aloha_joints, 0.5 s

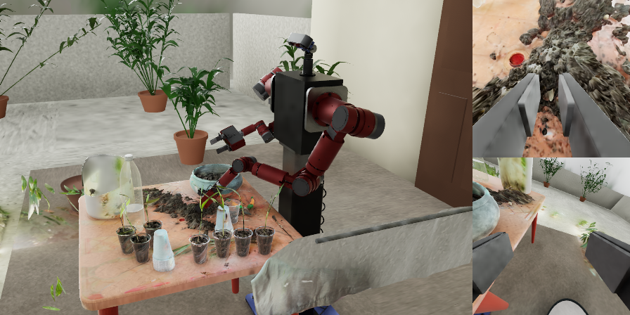R joints 53 -92 79 115 -50 -14 -154, 294 -437 136, 93 0 -36, 11 -95 29, 78. L joints -106 -109 140 -73 11 60 -18, 523 58 42, 51 -38 -77, -60 -80 0, 19. Camera 945 1678 879, -32 -88 -34, -94 34 0
[-1.851, -1.900, 2.442, -1.281, 0.189, 1.042, -0.317, 0.24, 0.927, -1.602, 1.372, 2.008, -0.881, -0.236, -2.679, 1.00]

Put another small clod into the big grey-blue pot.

[-1.854, -1.903, 2.440, -1.268, 0.188, 1.034, -0.318, 0.23, 0.927, -1.602, 1.372, 2.008, -0.881, -0.236, -2.679, 1.00]
